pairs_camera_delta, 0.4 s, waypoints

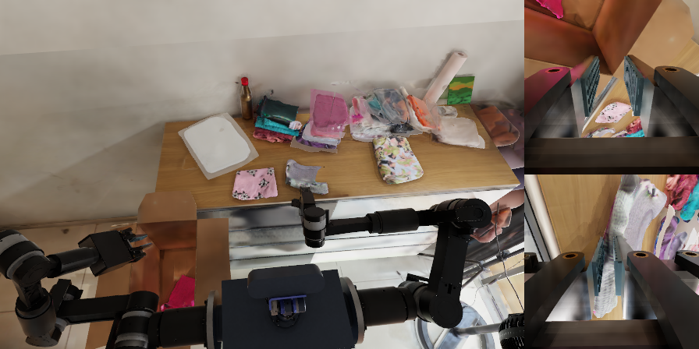R 165 65 1150, 3 -36 93, 0 -93 -36, 9. L -359 205 867, 19 7 98, -55 -82 17, 23. Camera 1345, -2 -54 -84

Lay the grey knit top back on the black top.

R: position x=-1 y=-10 z=-13 rotation rx=-0.2 ry=+0.1 rz=-0.1 grip=-9 | L: grip=+2
